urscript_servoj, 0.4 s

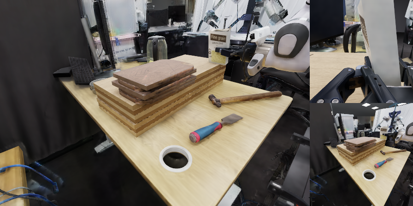R joints -8 18 -24 -144 147 102 14, 588 -213 202, 100 4 2, 3 -100 3, 43. Camera 164 513 357, 70 -51 -50, -61 -79 -4
servoj([-0.1444, 0.3109, -0.4145, -2.5151, 2.5649, 1.7814, 0.2380])
rq_move(132)

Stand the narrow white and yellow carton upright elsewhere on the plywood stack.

servoj([-0.1541, 0.3291, -0.4128, -2.4907, 2.5200, 1.7886, 0.2892])
rq_move(134)
